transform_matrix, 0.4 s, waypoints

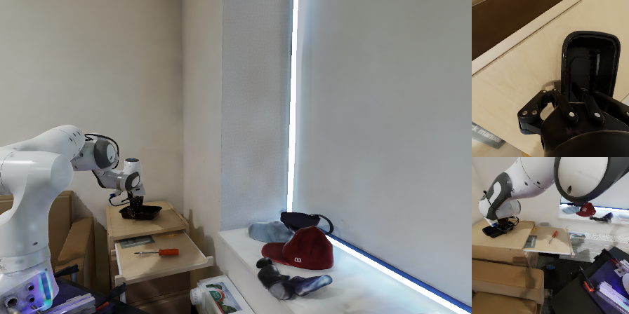R 750 396 28, 23 21 -95, 92 26 29, 40. Camera -376 -806 558, 88 45 -12, 46 -89 1
matrix: -0.311 0.921 0.235 0.750 0.941 0.264 0.211 0.396 0.132 0.287 -0.949 0.028; gripper: 0.040

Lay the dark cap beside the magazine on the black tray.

matrix: -0.294 0.928 0.229 0.726 0.946 0.247 0.211 0.368 0.139 0.279 -0.950 0.095
